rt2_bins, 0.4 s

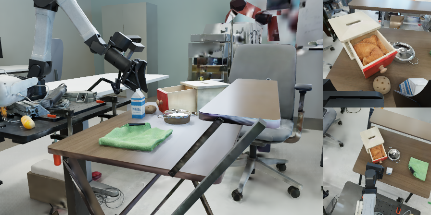R 404 151 82, 82 14 -56, 19 -98 3, 67. Camera 938 -738 250, -44 87 -22, 89 45 0

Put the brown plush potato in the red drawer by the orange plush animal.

0 121 125 119 128 122 119 26
